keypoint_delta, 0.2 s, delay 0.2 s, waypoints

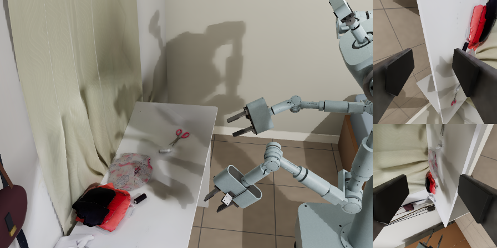R 211 1137 1635, -92 34 -18, 36 93 -8, 72. L 102 1156 1173, -58 78 22, -74 -62 27, 56. Base. Head 0 42. Camera 1298, 0 56 83, 100 0 0

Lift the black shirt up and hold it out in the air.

R500500500502504499499496500 L500500500495497502502503499 B520500499
